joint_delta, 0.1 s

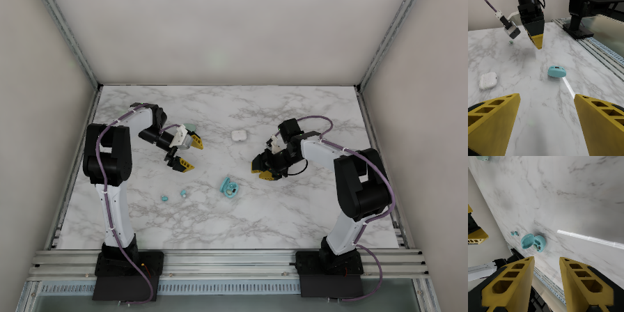R joints 20 101 59 -36 -41 28, 285 -92 68, -5 67 -74, -12 -74 -66, 38. L joints -6 123 87 -74 61 112, 322 113 109, -28 -85 -44, -95 31 0, 76. Camera -164 1 956, 50 -1 -86, -1 -100 1

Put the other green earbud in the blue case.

R444499485488503291501 L500500500500500500501
